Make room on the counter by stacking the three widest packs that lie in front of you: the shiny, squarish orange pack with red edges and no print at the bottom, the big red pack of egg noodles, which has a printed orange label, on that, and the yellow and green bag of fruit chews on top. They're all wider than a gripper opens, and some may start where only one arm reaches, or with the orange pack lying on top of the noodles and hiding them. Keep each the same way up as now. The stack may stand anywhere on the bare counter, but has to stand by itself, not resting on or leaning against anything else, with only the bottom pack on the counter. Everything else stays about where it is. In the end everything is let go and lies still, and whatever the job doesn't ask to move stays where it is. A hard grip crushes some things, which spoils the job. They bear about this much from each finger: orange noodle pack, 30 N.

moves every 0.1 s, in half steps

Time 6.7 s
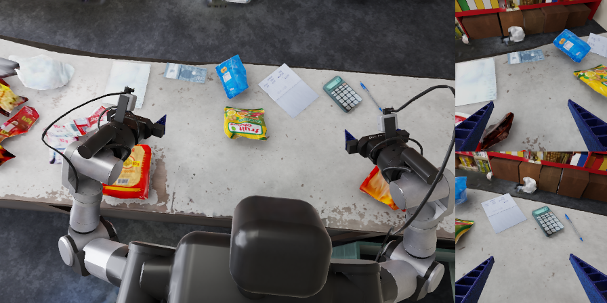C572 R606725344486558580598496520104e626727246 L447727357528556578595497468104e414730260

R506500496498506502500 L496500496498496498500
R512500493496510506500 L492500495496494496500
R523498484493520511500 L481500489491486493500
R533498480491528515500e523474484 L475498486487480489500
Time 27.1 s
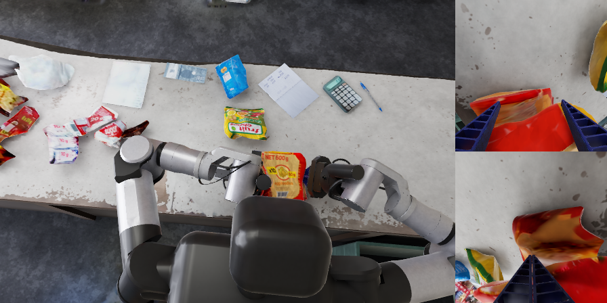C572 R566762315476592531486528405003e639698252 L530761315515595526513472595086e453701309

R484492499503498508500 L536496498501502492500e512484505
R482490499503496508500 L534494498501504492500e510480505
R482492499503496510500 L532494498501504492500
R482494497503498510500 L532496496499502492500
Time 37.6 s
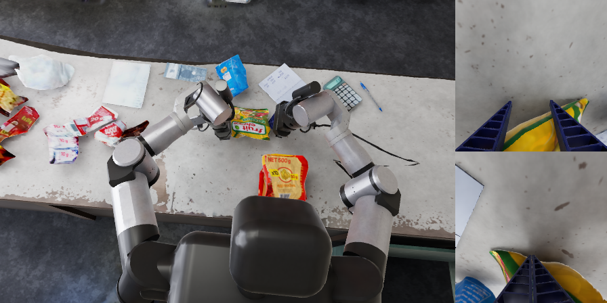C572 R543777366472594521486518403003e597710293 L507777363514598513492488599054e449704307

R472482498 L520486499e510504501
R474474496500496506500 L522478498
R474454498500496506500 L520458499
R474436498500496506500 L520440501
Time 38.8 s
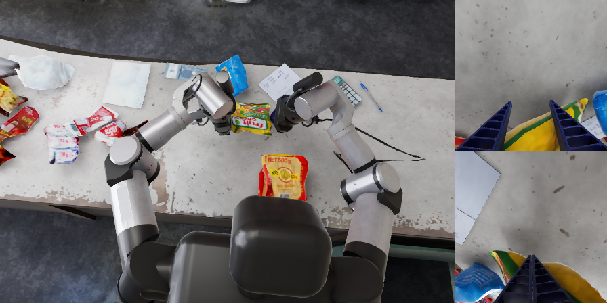C572 R543767366473594520487517402003e597706295 L507767363513598513491488599054e448700308

R476488498502498506500 L522492498
R474488498502498506500 L522492498502504496500
R474488498500496506500 L522492498502504496500
R474488498500496506500 L522492498502504496500
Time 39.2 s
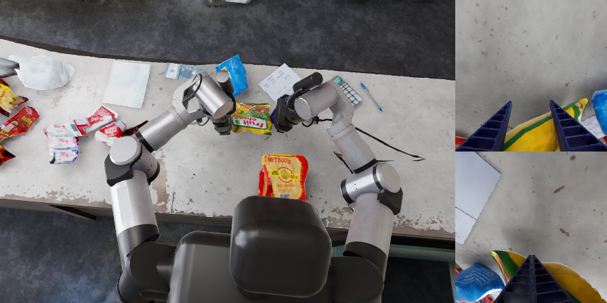C572 R543767366473594520487517402003e597706295 L507767363513598513491488599054e448700308

R474490498500496506500 L522494498502502494500
R474490496500498506500 L522494496502502494500
R474490496500498506500 L522494496502504496500
R474488498502496506500 L522494498502504496500
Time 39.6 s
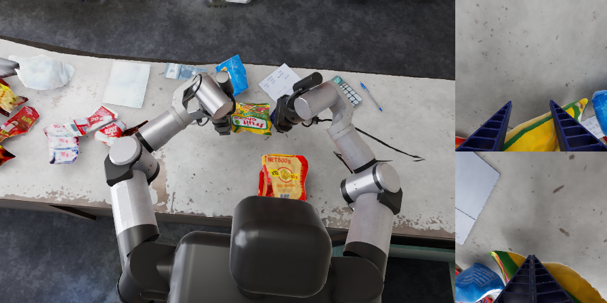C572 R543767366473594520486517402003e597706295 L507767363513598513491488599054e448700308

R476488498502496506500 L522494498502504494500
R476488498500496506500 L522494496502502494500
R474488498500496506500 L522494496
R474488498500498506500 L522492498
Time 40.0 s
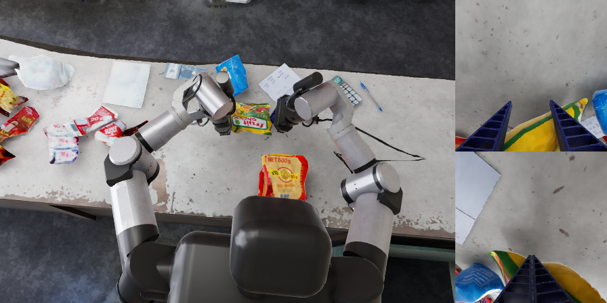C572 R543767366473594520487517402003e597706295 L507767363514598513491488599054e448700308

R474490498502498506500 L520494499
R474488498502496506500 L520494499
R474488498503496508500 L522494498
R474488498501496508500 L522492498
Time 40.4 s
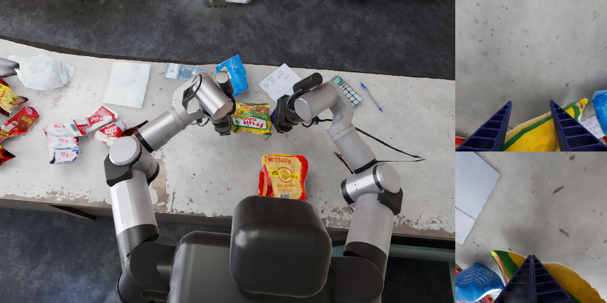C572 R543767366473594520487517402003e597707295 L507767363514598513491488599054e448700308

R474488498500498506500 L522492498
R476488500500498506500 L522492498
R474488500502496506500 L522492498
R474488498502496506500 L522492498
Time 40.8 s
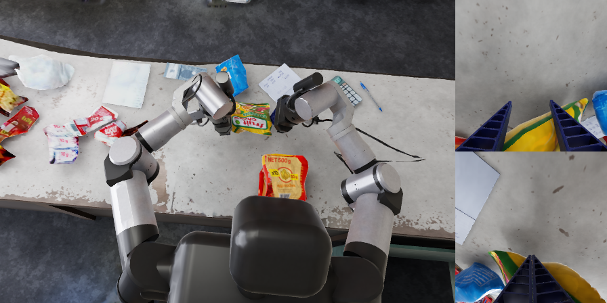C572 R543767366473594520486517402003e597707295 L507767363514598513491488599054e448700308

R478482494500498506500 L524488494
R479478489500498506500 L525482488500504496500
R484464477501498508500 L531466478500504496500
R490454467501498508500 L534456468500506496500
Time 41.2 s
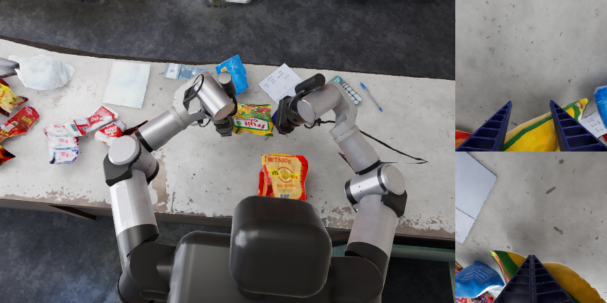C572 R545764363473594520485516402003e601706293 L508764360513598512492489599054e448698308

R495442456501498508500 L539444459500506496500
R497436450501498508500 L541438453500506496500
R498432448501498508500 L543434451502506496500
R500432448501498508500 L543434449500506498500
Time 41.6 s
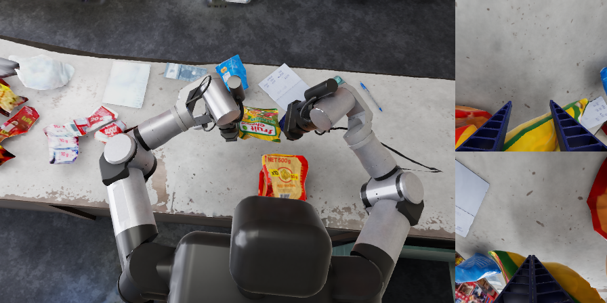C572 R549753353472594519483515403003e610704289 L513753351512599511493490599054e447694309

R500432448501498508500 L543434449500508498500
R500434448500498506500 L543434451500508496500
R502440444500498506500 L542442447500508496500
R504446444501498508500 L542446445500506496500
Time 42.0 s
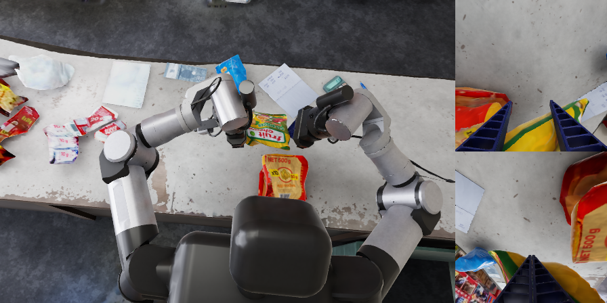C572 R553743343471594519481514403003e618700284 L517742342511599509495491600054e449688310

R508460437501498508500 L546460439500506496500e512458503
R510470435501500508500 L548470437500508498500e512456503
R511484433501500508500 L546484437500508498500
R511492431501500508500e548484443 L548494435500508498500
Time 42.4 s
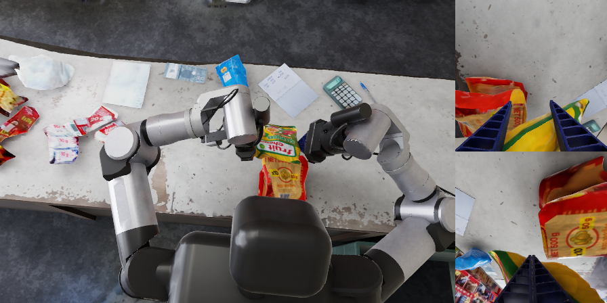C572 R559739330470593519479512403003e627699275 L523737330510599508498492600054e452682310

R501494454500498506500e533484462 L535498453500506496500
R501494454500498506500 L533498454500506496500e512476501
R504494446501500508500 L538498445498506498500e518470501
R501494456501500508500 L533496456500506498500
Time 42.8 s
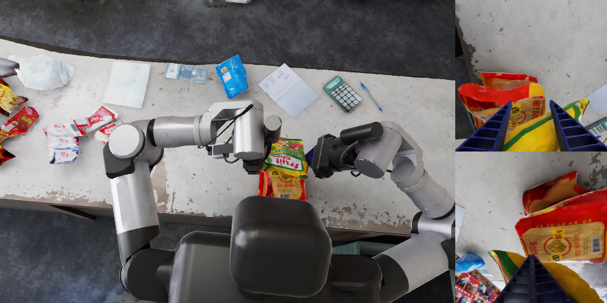C572 R563740320469593518477511403003e634696265 L527738321509599507500493600054e455679310

R500498464500498506500 L531502462500506496500
R500500464500500506500 L531504462498504496500
R500500466500500506500 L529504462498506496500
R494496476500498506500 L524502472e510482499
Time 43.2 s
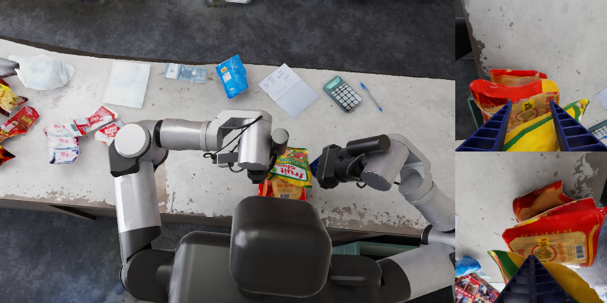C572 R566741314468593517476510403003e637695258 L530739314508599506502494600054e458679311

R493498480500498506500 L522502476e508480497
R491498485502498506500 L521502481
R491498485502498506500 L521504481
R491498489500500506500 L519502485
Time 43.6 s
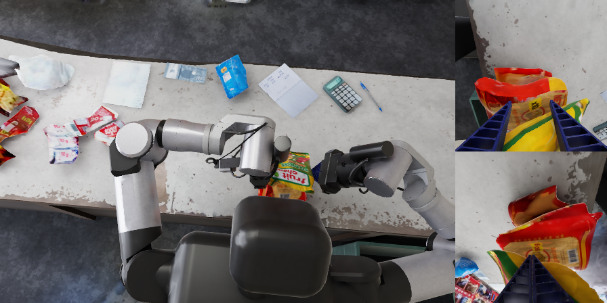C572 R568742311468593517476510403003e639694254 L532740311508599506502494600054e458677311

R489496491500500506500 L519502485
R489496493 L517500487
R489496493 L517502487
R489498493 L517504487500504496500e508490499
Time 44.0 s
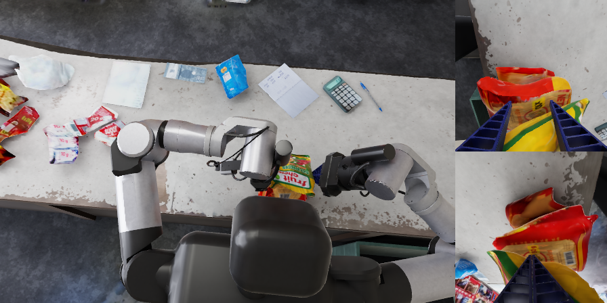C572 R568743309468593517476509403003e640694251 L532741310508599506502494600054e459677311

R489498493 L517504489e508488499
R486494497502498506500 L516500493
R486492501502498506500 L514498495
R486492501 L514496495
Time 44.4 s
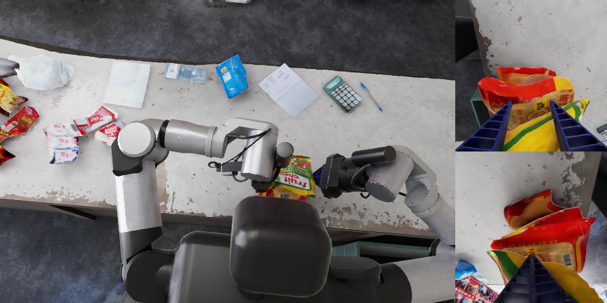C572 R569744308467593517476509403003e640694250 L533741309508600506503494600054e460676311

R486490501 L514496495
R486490501 L514496495
R486492501 L514496495
R486492501 L514498495
R486492501 L514498495
R484494501 L512500495
R484496501 L512502493
R482502499 L510508493
R480506499 L510512493
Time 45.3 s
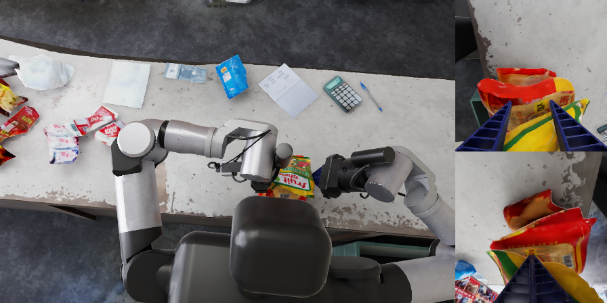C572 R568745308467593517476509403003e640694250 L532743309508599506503494600054e459676311

R482508499 L506514494
R484508499 L506512494
R492506499 L502508494
R500504498 L496506496
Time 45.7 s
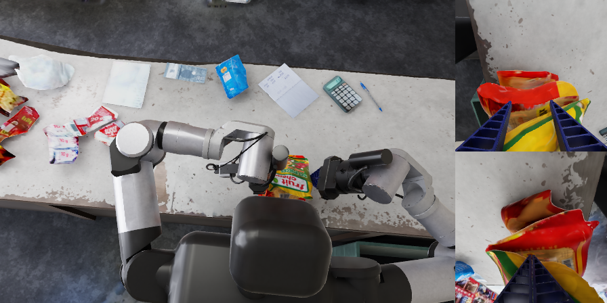C572 R568747308466592517476509403003e640695249 L532745309509599506503494600054e457677311

R514500499 L486502499
R526498498 L476498502
R544490497500502500529 L462486503500500500514
R556482496500502500529 L450476503500500500514
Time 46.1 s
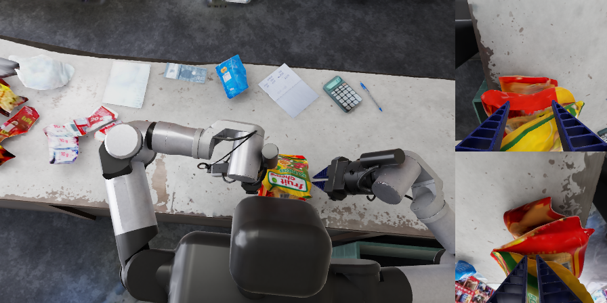C572 R574746307465592518477510403022e641694244 L525743309510599506504494600063e451677310

R556478498500502500540 L450472507500500500538
R548480497500502500540 L460474505500500500530
R538482497500500500540 L470478504500500500518
R532486498500500498533 L476482502
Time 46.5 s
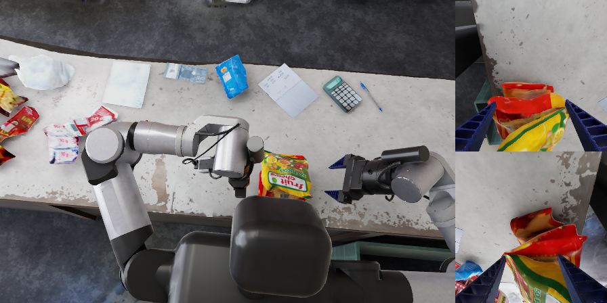C572 R583742307465592518477510403078e642692238 L518738310510599505504494600097e444674307

R526488498500502498520 L480486503
R516492497498502500508 L486490501
R512494497498500500513 L488492501500500500506
R512494499500500500512 L488494501500500500506
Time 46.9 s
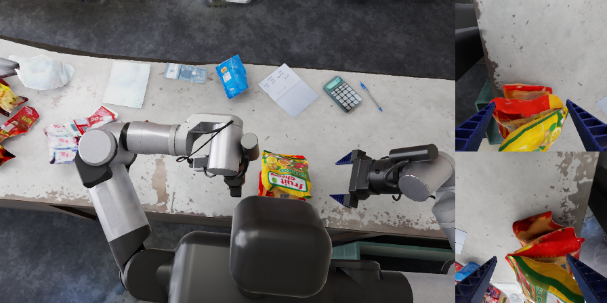C572 R586741306465592518476510403099e642692237 L515736311510599505504494600101e441673306

R512494499500500500507 L490494501
R510494497 L490494501
R510494497 L490494501
R510494499 L490494501
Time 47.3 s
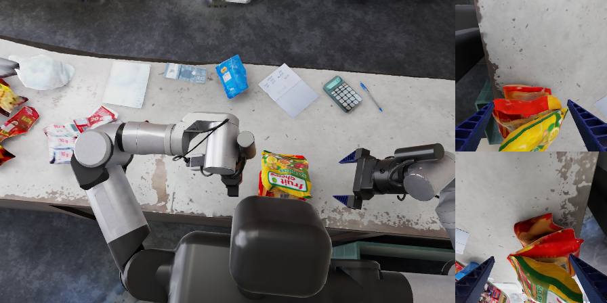C572 R588740306465592518476510403103e642692236 L513735311510599505504494600102e439672306

R508496499 L494496500
R502498498
Le496490496
Le496490496
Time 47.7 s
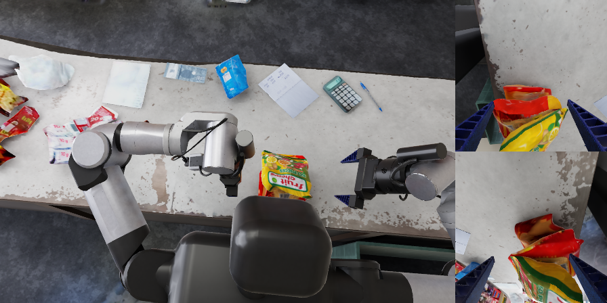C572 R589739306465592518476510403103e642692236 L513734311510599505504494600102e438672305

hold
hold
hold
hold
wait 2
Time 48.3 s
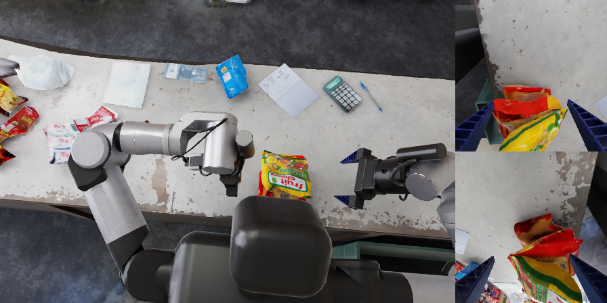C572 R589739306465592518476509403103e642692236 L512734311510599505504494600102e438671305

hold
hold
hold
hold
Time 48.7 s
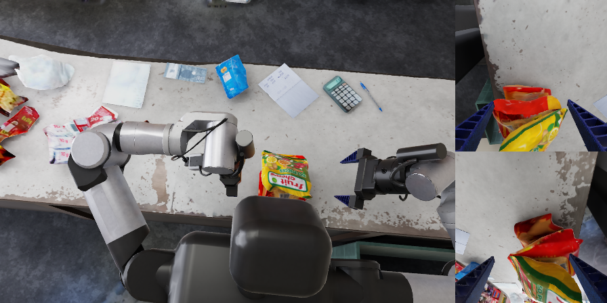C572 R589739306465592518476509403103e642692236 L512734311510599505504494600102e438671305

hold
hold
hold
hold
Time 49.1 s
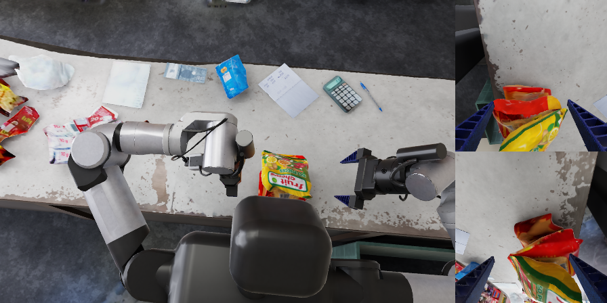C572 R589739306465592518476509403103e642692236 L512734311510599505504494600102e438671305

hold
hold
hold
hold
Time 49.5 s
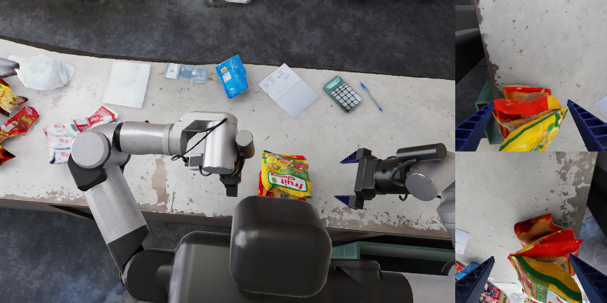C572 R589739306465592518476509403103e642692236 L512734311510599505504494600102e438671305

done
